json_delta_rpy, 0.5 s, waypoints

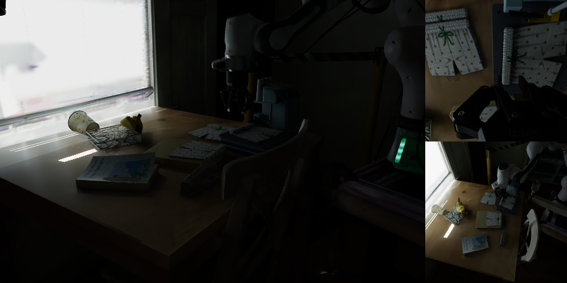R 500 263 108, 0 0 -100, -98 -18 1, 38. Camera -438 1104 449, 75 -58 -33, -62 -79 0

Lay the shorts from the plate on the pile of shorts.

{"arm": {"position": {"x": 2.1, "y": -1.8, "z": -39.4}, "rotation": {"roll": 0.2, "pitch": -0.3, "yaw": -0.5}}}
